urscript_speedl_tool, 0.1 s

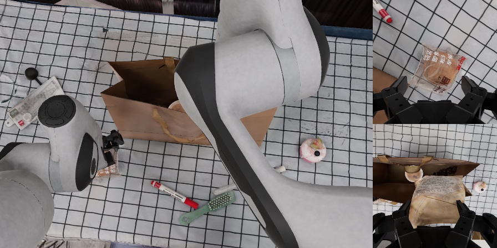R 90 685 306, 1 100 5, 100 -1 -4, 65. L -227 998 223, 2 100 -2, -92 1 -39, 85. Camera 1095, 0 96 29, 100 0 0

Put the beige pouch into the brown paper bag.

speedl(in_tool([0.024, -0.008, 0.001, 0.00, -0.03, 0.07]), a=5) # right
rq_move(178) # right
speedl(in_tool([-0.004, 0.007, 0.010, 0.00, 0.00, 0.00]), a=5) # left
rq_move(0) # left
